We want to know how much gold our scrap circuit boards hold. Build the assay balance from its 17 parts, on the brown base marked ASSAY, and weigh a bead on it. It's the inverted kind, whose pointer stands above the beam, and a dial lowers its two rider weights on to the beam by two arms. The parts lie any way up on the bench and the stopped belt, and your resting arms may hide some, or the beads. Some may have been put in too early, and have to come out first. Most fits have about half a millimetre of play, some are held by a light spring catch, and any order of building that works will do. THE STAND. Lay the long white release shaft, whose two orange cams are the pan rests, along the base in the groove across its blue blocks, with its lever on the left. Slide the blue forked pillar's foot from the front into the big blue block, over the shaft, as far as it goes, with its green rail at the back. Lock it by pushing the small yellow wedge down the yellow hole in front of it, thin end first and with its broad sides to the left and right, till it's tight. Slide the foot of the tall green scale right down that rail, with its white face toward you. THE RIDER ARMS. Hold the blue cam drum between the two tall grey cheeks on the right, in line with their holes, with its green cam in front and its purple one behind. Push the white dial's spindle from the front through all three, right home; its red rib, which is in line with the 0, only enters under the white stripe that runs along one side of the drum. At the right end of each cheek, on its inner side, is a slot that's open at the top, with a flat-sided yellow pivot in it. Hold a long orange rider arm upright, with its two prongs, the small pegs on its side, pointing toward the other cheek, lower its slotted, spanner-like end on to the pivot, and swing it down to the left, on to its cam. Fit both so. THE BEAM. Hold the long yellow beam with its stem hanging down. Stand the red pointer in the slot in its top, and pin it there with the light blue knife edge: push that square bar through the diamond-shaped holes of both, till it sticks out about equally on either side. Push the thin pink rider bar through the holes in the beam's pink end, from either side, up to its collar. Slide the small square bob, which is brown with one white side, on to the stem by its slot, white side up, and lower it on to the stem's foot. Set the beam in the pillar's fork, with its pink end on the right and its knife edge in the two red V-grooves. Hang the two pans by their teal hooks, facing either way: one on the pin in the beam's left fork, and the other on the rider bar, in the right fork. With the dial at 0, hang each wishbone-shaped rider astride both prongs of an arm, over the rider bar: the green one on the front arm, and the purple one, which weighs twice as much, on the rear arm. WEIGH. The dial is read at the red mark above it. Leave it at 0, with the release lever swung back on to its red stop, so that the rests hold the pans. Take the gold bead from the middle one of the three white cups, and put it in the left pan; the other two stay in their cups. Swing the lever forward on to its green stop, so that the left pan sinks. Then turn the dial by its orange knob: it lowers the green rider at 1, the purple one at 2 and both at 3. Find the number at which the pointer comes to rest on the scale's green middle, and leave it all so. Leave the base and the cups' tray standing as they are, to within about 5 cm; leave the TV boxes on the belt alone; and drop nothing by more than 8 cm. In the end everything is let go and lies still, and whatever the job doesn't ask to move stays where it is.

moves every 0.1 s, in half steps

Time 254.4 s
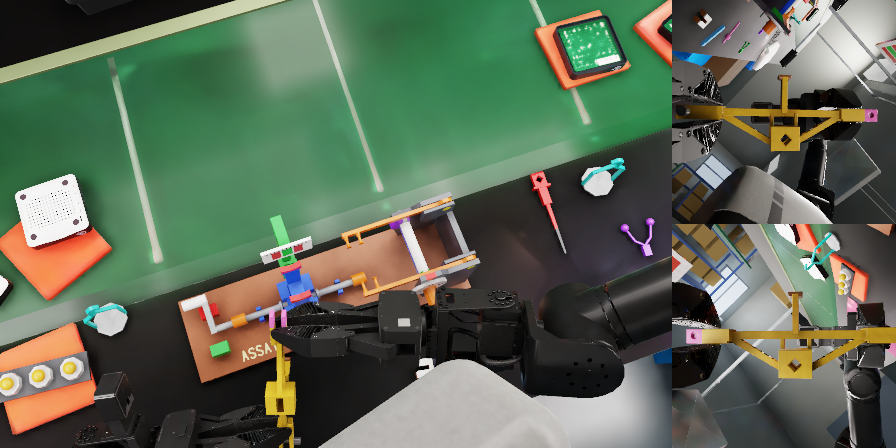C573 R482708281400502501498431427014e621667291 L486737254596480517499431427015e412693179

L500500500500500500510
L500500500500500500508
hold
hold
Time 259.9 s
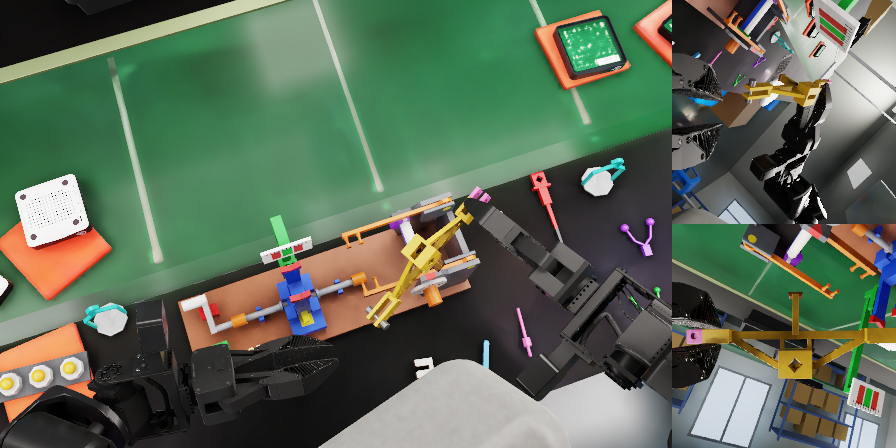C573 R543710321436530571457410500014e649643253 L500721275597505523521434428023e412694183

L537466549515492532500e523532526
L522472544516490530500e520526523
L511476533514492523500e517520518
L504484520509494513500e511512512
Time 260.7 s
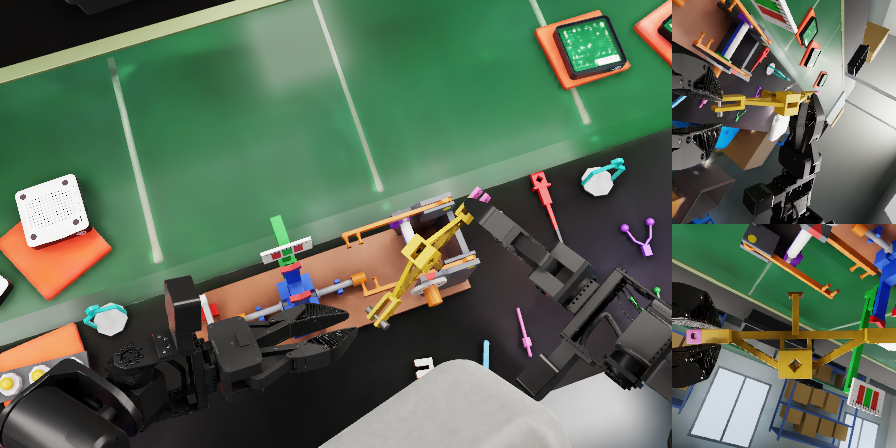C573 R543710321436530571457410500014e649643253 L506716284592525531540449424023e418701188

hold
L508502507501498504500e509510505
L533510516503494511500e532532518
L557510526505490518500e561552532
L569502534509486524500e584562547
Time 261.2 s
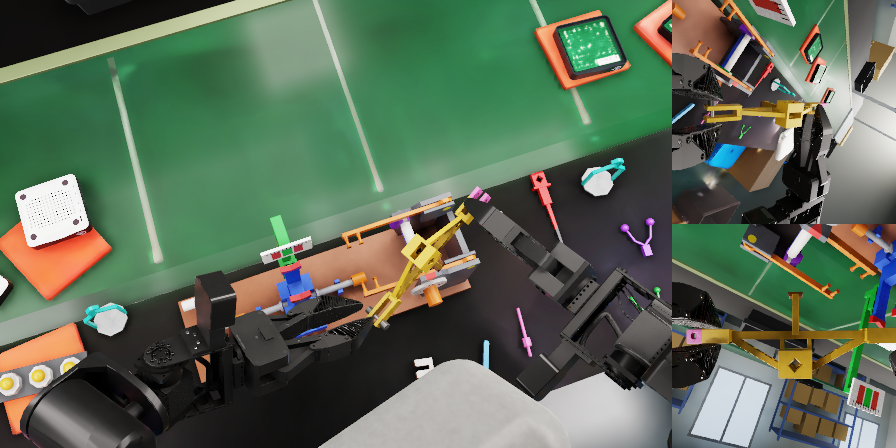C573 R543710321436530571457410500014e649643253 L512720289585536539552456427023e425707193

L561486540513484525500e591558551
L548474536513486519500e583544549
L528474525511490512500e555526534
L514484509505496504500e522510515
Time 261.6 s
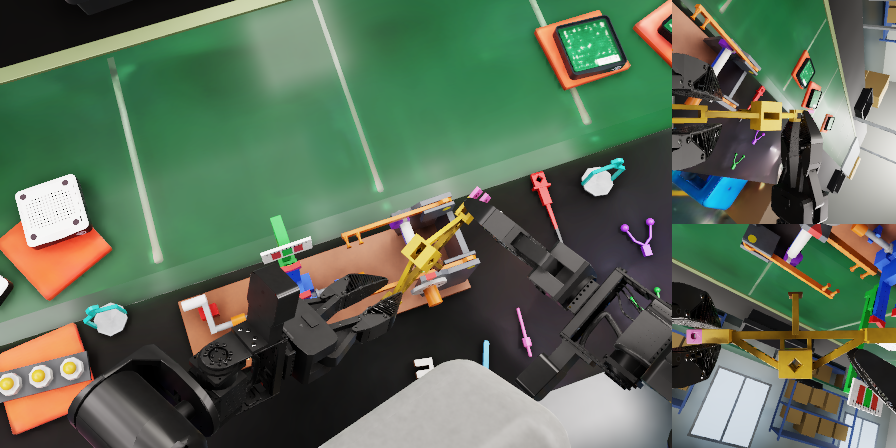C573 R543710321436530571457410500014e649643253 L519717295576543549564468430023e439715200

L506494502
hold
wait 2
L506502502
L511506505
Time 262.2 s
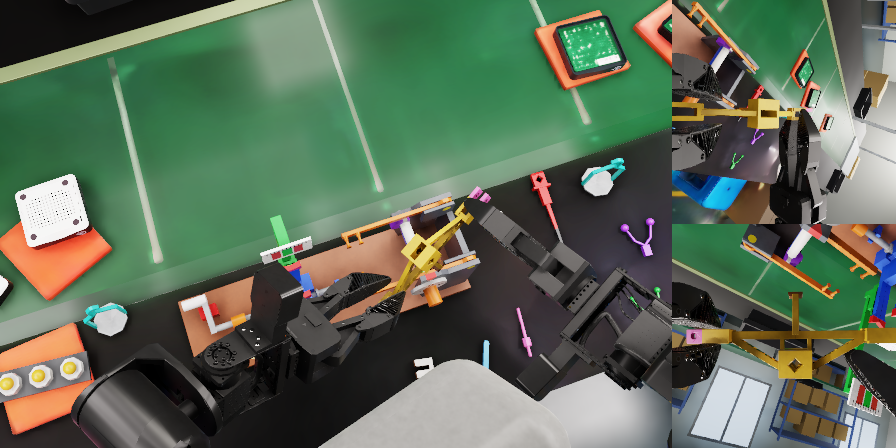C573 R543710321436530571457410500014e649643253 L520717296576543549563468429023e439715201

L510506507
L511506505e485494508
L508504507e482492509
L505508504
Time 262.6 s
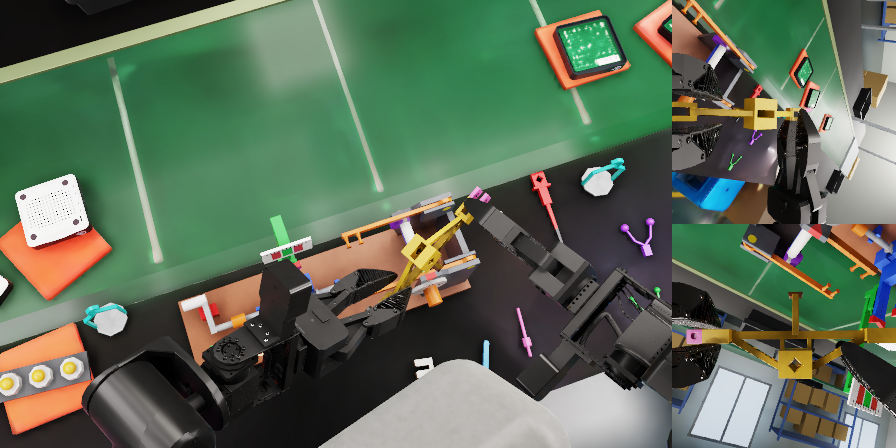C573 R543710321436530571457410500014e649643253 L522718297576543549564468430023e438715202

L505506504
L507504504
L507504504
L507502504e487494507
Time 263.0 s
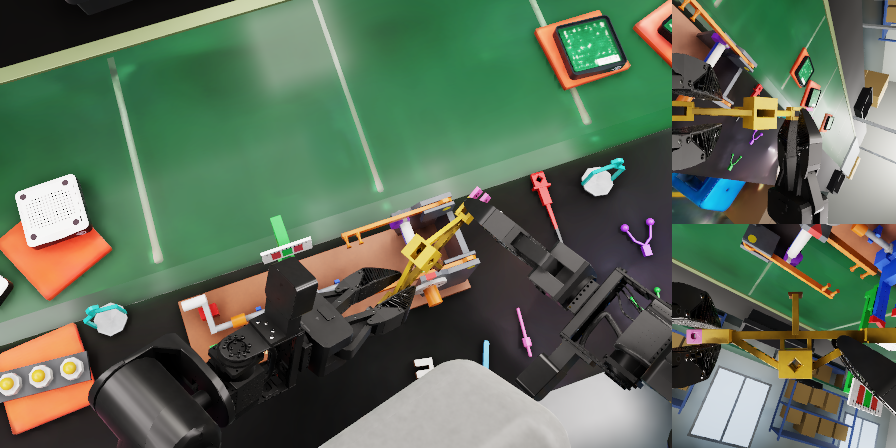C573 R543710321436530571457410500014e649643253 L523718298576543549563468429023e438715203

L505504504501500503500e483492507
L503508503
L505506504
L505504506
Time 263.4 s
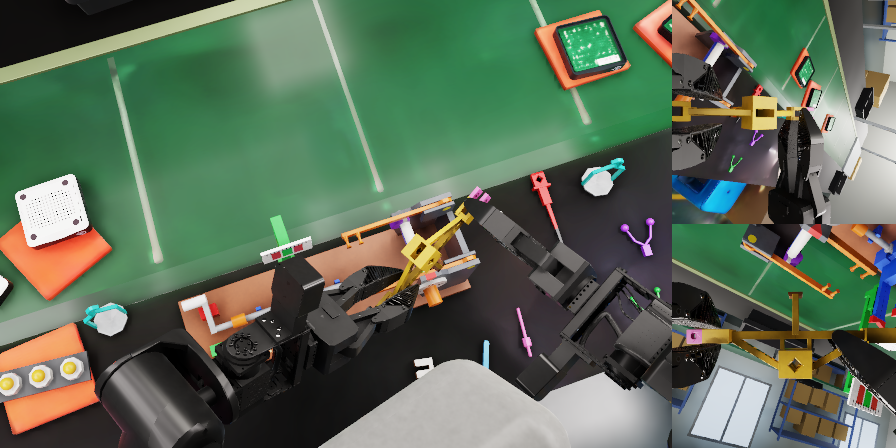C573 R543710321436530571457410500014e649643253 L524719298575543549564469429023e436714204

L503502503
L503502503
L505502504
L505502504
